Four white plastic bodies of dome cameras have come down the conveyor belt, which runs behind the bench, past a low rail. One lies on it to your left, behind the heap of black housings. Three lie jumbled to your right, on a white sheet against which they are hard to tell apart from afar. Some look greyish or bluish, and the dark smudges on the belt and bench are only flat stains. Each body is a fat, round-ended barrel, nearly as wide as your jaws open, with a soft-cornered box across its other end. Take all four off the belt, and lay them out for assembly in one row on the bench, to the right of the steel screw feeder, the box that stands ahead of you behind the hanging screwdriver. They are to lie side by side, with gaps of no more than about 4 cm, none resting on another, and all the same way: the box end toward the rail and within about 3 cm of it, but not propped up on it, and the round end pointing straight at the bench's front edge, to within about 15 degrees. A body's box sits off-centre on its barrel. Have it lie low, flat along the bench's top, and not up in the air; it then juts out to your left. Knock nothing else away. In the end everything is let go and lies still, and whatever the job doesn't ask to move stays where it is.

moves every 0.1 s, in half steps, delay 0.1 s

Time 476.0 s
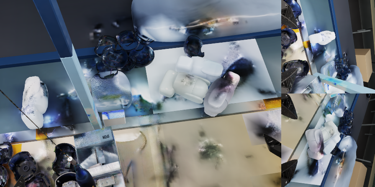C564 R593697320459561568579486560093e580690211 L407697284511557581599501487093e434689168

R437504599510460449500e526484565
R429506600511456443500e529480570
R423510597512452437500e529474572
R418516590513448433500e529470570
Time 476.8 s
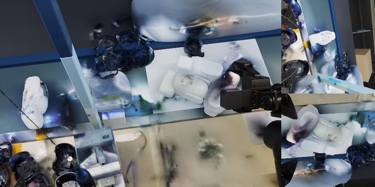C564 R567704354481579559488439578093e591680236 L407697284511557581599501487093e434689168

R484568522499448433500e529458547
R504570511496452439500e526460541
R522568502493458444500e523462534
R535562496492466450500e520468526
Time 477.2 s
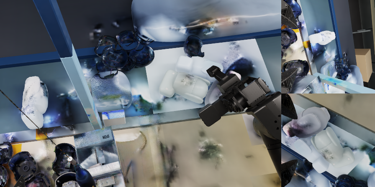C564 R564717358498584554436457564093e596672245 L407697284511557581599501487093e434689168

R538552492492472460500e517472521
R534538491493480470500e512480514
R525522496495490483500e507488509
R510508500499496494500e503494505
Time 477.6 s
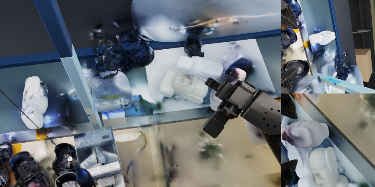C564 R571727356510586550418479553093e600668248 L407697284511557581599501487093e434689168

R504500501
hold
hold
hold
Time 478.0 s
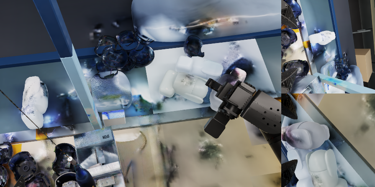C564 R572727356511586550417480552093e599667249 L407697284511557581599501487093e434689168

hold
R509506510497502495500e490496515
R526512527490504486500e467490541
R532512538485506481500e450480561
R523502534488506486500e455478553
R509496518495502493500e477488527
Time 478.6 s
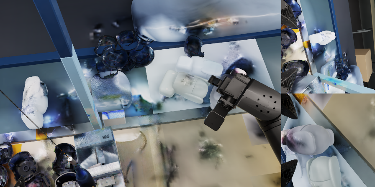C564 R577730361521588544417492555093e594665255 L407697284511557581599501487093e434689168

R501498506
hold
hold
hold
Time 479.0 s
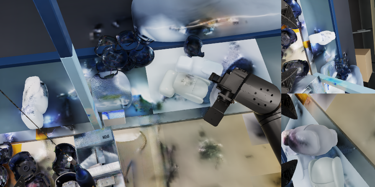C564 R578730362523588542417495556093e592664258 L407697284511557581599501487093e434689168

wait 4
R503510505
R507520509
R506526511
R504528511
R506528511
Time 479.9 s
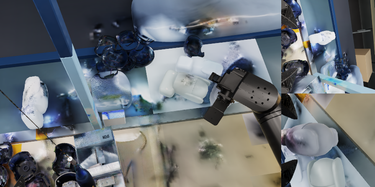C564 R579733364523588543417494556093e590663260 L407697284511557581599501487093e434689168

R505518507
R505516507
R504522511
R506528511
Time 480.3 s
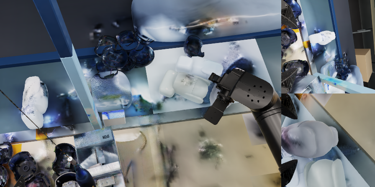C564 R580737366522588543417494555093e588662261 L407697284511557581599501487093e434689168

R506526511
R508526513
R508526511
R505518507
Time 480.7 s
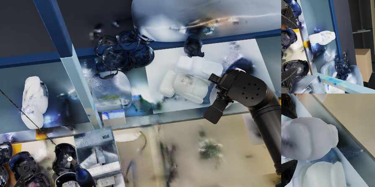C564 R581743368522588542417494555093e585661264 L407697284511557581599501487093e434689168

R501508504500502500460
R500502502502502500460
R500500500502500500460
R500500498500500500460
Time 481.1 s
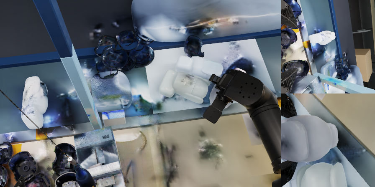C564 R581744369523588543417494556087e583660265 L407697284511557581599501487092e434689168

R504500499500500500460
hold
R502496498
R498490500
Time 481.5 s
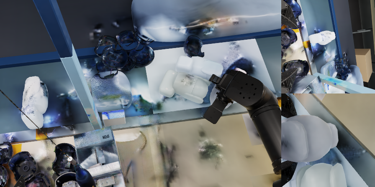C564 R582744369523588543417494556087e584661265 L407697284511557581599501487092e434689168

R497478495
R497466493
R494436487
R489410480
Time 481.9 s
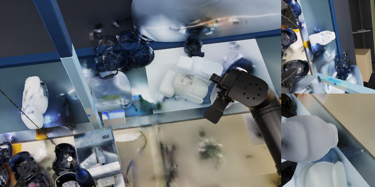C564 R581739367523588542417495556087e587661263 L407697284511557581599501487092e434689168

R487396482
R487396480
R492438489
R496478499
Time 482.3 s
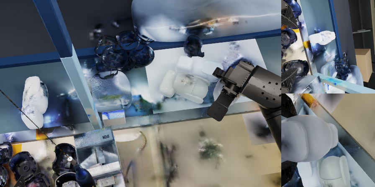C564 R579721363523588542417494556087e593661259 L407697284511557581599501487092e434689168

hold
hold
hold
hold
